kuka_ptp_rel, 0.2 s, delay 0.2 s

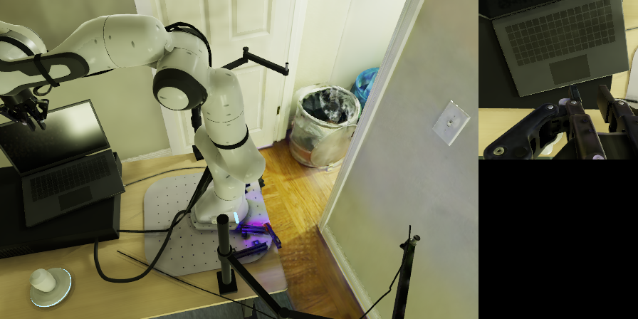R joints -144 5 -54 -97 3 100 -108, -559 159 356, -1 0 -100, 100 0 -1, 21. Camera -94 -653 1073, 12 62 -78, 98 -19 0

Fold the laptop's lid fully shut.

PTP_REL {A1 -3.05, A2 3.65, A3 -0.56, A4 0.94, A5 -0.72, A6 4.90, A7 -2.70}
GRIP(20.4)
